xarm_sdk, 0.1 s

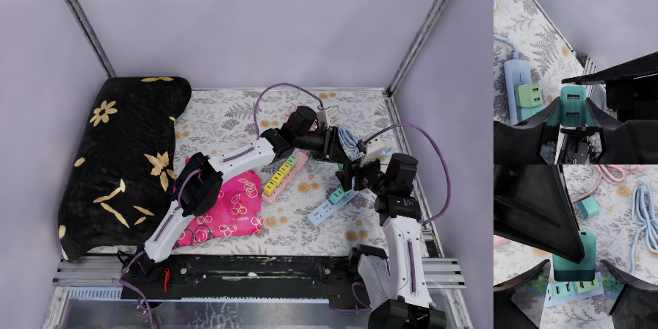R 264 -277 174, 81 39 -43, 43 -90 0, 59. L 288 -267 191, -1 -95 -30, -52 -26 82, 26. Camera -181 3 952, 51 2 -86, 1 -100 -2
right.set_servo_cartesian([263.5, -277.1, 174.1, -179.7, -64.5, 25.1])
right.set_gripper_position(579)
left.set_servo_cartesian([287.5, -266.8, 191.2, 110.3, -29.5, -10.6])
left.set_gripper_position(258)

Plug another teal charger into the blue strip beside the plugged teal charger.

right.set_servo_cartesian([250.3, -282.0, 179.8, -178.3, -64.3, 24.0])
right.set_gripper_position(589)
left.set_gripper_position(0)
